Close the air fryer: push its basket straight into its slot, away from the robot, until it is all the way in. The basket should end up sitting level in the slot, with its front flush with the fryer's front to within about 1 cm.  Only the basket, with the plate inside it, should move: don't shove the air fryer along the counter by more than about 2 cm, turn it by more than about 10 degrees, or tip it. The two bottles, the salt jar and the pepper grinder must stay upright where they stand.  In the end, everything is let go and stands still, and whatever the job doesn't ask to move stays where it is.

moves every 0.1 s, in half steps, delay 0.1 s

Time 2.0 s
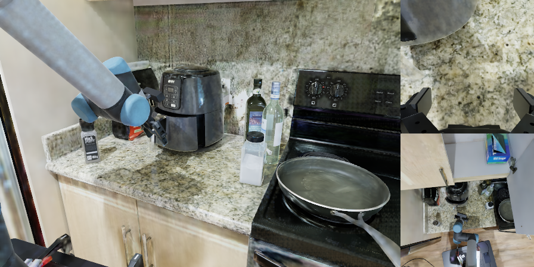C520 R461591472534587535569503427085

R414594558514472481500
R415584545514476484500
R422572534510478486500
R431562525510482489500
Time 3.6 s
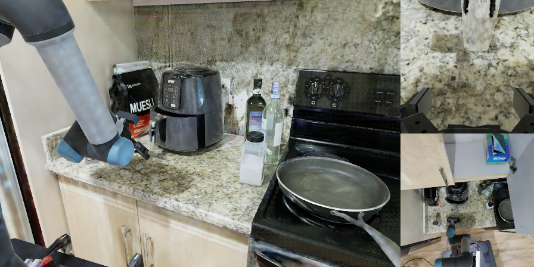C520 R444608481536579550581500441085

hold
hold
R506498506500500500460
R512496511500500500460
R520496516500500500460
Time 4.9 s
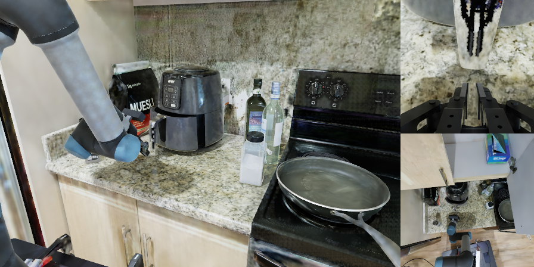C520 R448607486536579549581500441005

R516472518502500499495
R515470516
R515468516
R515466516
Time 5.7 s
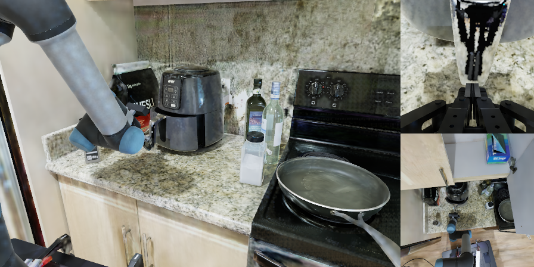C520 R451602489536579549581500441001

R521466522
R519470519
R520470520
R520470520
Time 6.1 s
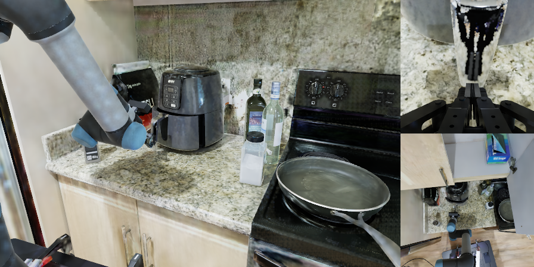C520 R452601491536580549581500441001

R518472517
R520470520
R521468522
R519470519
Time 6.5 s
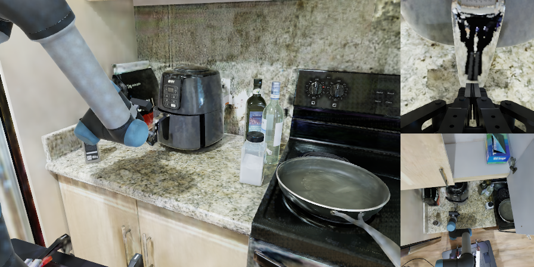C520 R453599492536580549581500441001

R520470520
R520468520
R520468520
R520468520
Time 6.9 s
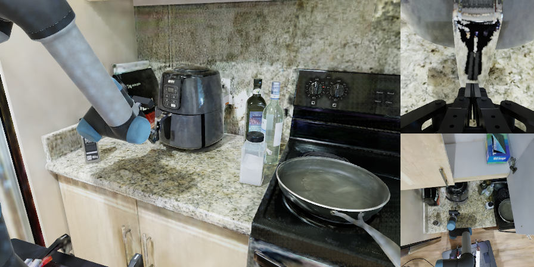C520 R455597494536580549581500441001

R519470519
R519470519
R518470517
R518470517
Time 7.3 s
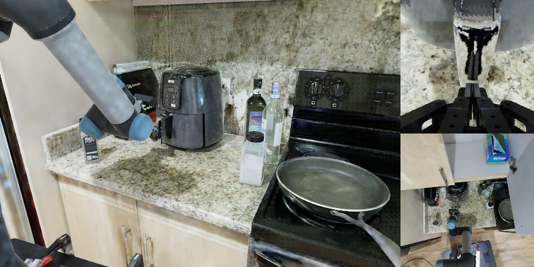C520 R456596495536580549581500441001

R518470517
R518470517
R518470517
R516470518
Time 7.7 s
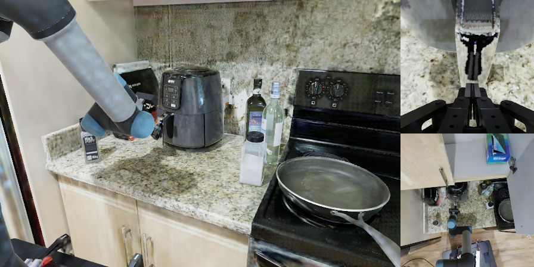C520 R457595496536580549581500441001

R500500500500500500499
hold
R499500498
hold
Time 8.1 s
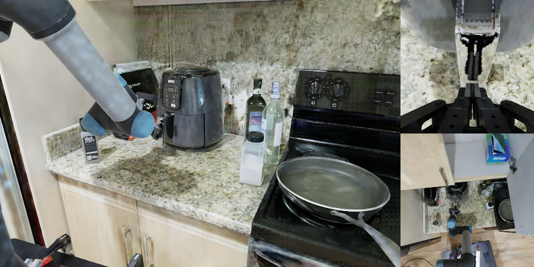C520 R457595496535580548581500441001

R492486488500500500516
R484474479500500500516
R472446461500500500540
R461420447502500499540
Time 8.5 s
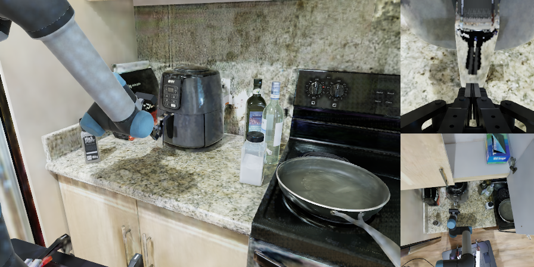C520 R456594495535580548581500441011

R452396433502500499540
R445380426502500499540
R448384431502500499540
R456394438502500499540
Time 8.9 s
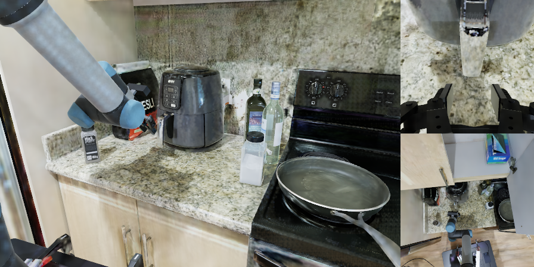C520 R450582487535580548581500441048

R467422457500500500537
R480448472500500500530
R488470484500500500520
R495482492502500499508
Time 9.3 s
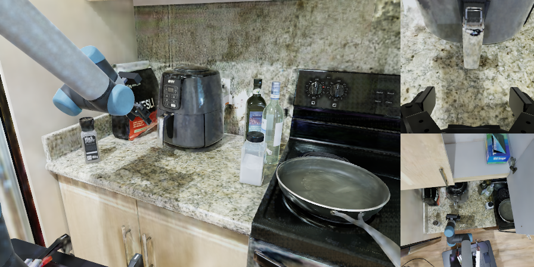C520 R447574482535580548581499441084

R497490495
R499492498
R499494498
R500494500
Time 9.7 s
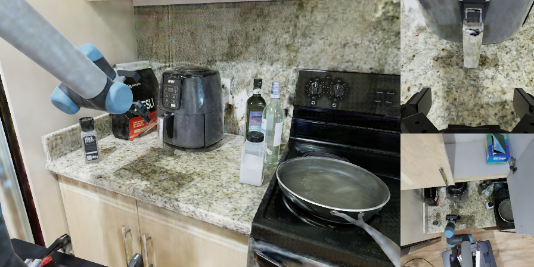C520 R446573481536580548581499441085

hold
hold
hold
hold
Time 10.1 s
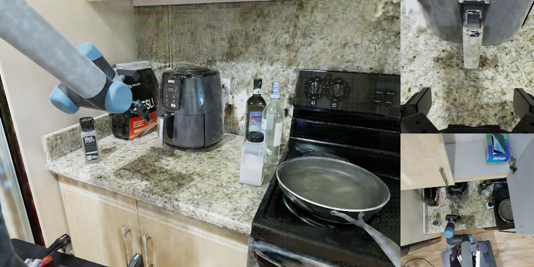C520 R446572481536580549581500441085

hold
hold
hold
hold
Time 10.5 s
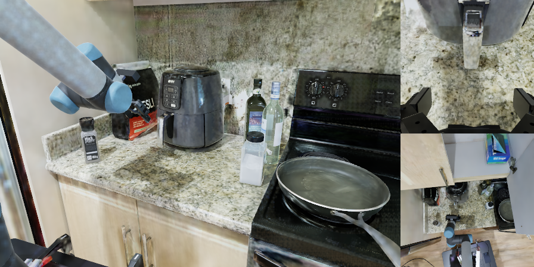C520 R446572481536580549581500441085

hold
hold
hold
hold
